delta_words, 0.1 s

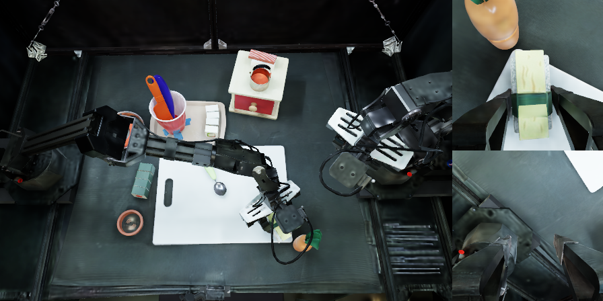R 263 606 255, 2 100 1, -78 0 63, 42. L 130 817 151, 29 84 -47, -86 0 -52, 36. Camera 843, 0 91 40, 100 0 0

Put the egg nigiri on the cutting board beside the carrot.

R right 0 tipaway 0 close 1 L away 1 tipaway 0 open 15
